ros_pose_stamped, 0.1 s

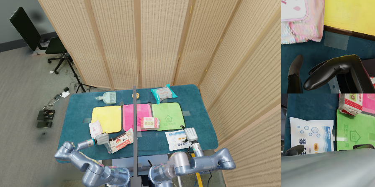R 284 -367 127, 32 46 -83, 93 2 37, 104, tips -13 66 140, -17 158 142, -28 81 97, -43 83 85, -57 80 72. L 324 295 21, 13 7 -99, 23 -97 -4, 103, tips 14 63 142, 19 156 142, 37 80 103, 46 81 82, 59 86 68. Camera -122 -18 1328, 57 -2 -82, -7 -100 -2
right_pose: {position: {x: 0.2843, y: -0.3669, z: 0.1269}, orientation: {x: -0.636, y: -0.715, z: -0.288, w: 0.036}}
right_gripper: {position: 0.1040}
right_thumb: {thumb_x: -0.0131, thumb_y: 0.0662, thumb_z: 0.1402}
right_index: {index_x: -0.0166, index_y: 0.1577, index_z: 0.1417}
right_middle: {middle_x: -0.0280, middle_y: 0.0812, middle_z: 0.0967}
right_ring: {ring_x: -0.0434, ring_y: 0.0829, ring_z: 0.0852}
right_little: {little_x: -0.0574, little_y: 0.0802, little_z: 0.0722}
left_pose: {position: {x: 0.3236, y: 0.2947, z: 0.0206}, orientation: {x: -0.991, y: -0.114, z: -0.067, w: 0.030}}
left_gripper: {position: 0.1030}
left_thumb: {thumb_x: 0.0142, thumb_y: 0.0634, thumb_z: 0.1422}
left_index: {index_x: 0.0185, index_y: 0.1559, index_z: 0.1422}
left_middle: {middle_x: 0.0374, middle_y: 0.0802, middle_z: 0.1030}
left_ring: {ring_x: 0.0457, ring_y: 0.0812, ring_z: 0.0820}
left_little: {little_x: 0.0589, little_y: 0.0858, little_z: 0.0677}

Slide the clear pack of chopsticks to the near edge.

left_pose: {position: {x: 0.3098, y: 0.2935, z: 0.0186}, orientation: {x: -0.991, y: -0.115, z: -0.064, w: 0.030}}
